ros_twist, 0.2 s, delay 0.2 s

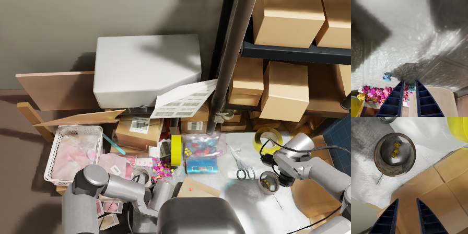R 344 -458 133, -2 -27 -96, 83 -54 13, 30. L 345 84 13, 37 11 -92, -42 90 -6, 18. Camera 0 25 1307, 47 -2 -88, -2 -100 2

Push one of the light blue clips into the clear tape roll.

right_twist: {linear: {x: 0.000, y: 0.000, z: 0.000}, angular: {x: 0.00, y: 0.00, z: 0.00}}
right_gripper: {position: 0.030}
left_twist: {linear: {x: 0.015, y: 0.007, z: 0.001}, angular: {x: 0.00, y: 0.00, z: 0.00}}
left_gripper: {position: 0.019}
